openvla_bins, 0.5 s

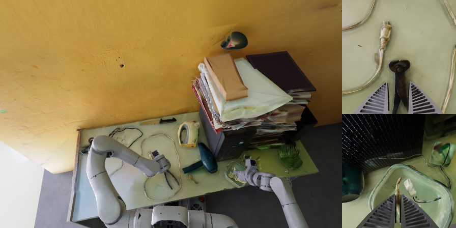R 420 378 1316, -15 16 98, 98 16 13, 8. L -59 358 1381, -2 30 95, 86 -48 17, 39. Camera 1374, 0 -57 -82

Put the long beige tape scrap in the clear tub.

126 134 142 127 128 128 0 128 130 135 128 128 128 78
